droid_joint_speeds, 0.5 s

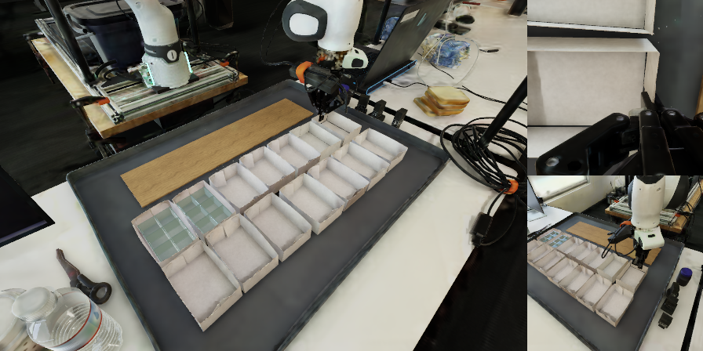R joints 18 30 6 -121 -6 152 -62, 522 237 19, -1 0 -100, -100 -1 1, 2. Camera 919 -362 469, -52 47 -72, 66 75 1

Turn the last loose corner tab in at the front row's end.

[-0.01, 0.00, 0.01, 0.00, -0.01, 0.00, 0.01, 0.71]
